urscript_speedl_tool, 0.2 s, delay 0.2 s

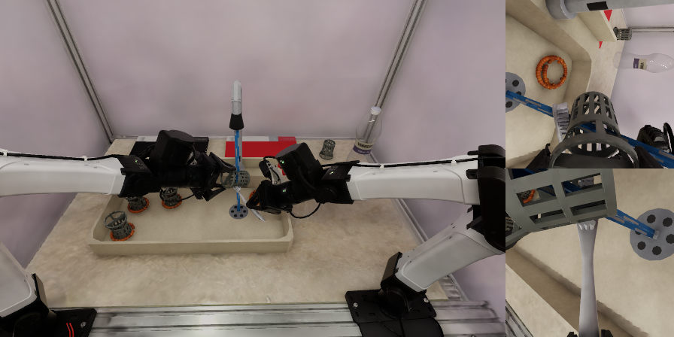R 12 501 422, -72 65 24, 69 64 34, 12. L -60 461 483, 71 50 50, 41 -87 28, 58. Camera 638, 2 66 75, 100 -2 0

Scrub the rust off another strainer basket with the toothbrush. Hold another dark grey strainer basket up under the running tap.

speedl(in_tool([-0.002, -0.001, 0.001, -0.04, 0.02, -1.40]), a=5) # right
rq_move(255) # right
speedl(in_tool([-0.003, 0.004, -0.003, 0.00, 0.00, 0.00]), a=5) # left
rq_move(206) # left
